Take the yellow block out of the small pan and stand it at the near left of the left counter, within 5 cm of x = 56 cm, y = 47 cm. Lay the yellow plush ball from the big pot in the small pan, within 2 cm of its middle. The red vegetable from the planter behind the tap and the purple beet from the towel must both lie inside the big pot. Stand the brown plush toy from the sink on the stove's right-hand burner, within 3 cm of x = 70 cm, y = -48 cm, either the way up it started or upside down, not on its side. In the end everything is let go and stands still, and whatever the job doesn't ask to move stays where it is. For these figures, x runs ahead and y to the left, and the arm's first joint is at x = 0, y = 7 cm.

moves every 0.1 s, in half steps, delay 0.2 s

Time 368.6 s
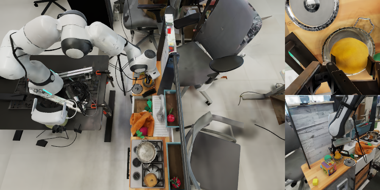C566 R511766394501600502518498598052e424623374

R516514501495498503515
R516510501495498503515
R515510501495498503515
R515510501495498503508
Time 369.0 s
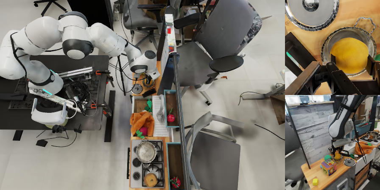C566 R511767394501600502518498598055e425625375

R515508501
R516504501
R515500501
R510496501
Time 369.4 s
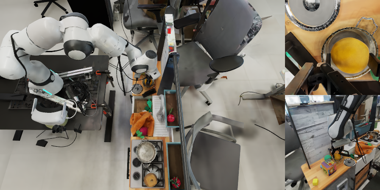C566 R512769394500600500517500599066e425626375

R504496499
hold
hold
R496498501
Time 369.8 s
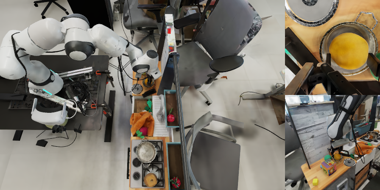C566 R513769394500600500517500599066e425628375

R496498501
R496498501
R496498501
R496498501
R496498501
R496498501
R496498501
R496498501
R496498501
hold
hold
hold
R500496500
R500496500
R500496500
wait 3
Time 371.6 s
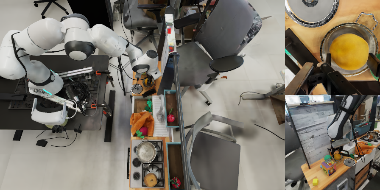C566 R513769394500600500517500599066e425628375

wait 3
R496494501
R490486499
R490476499
R492466497
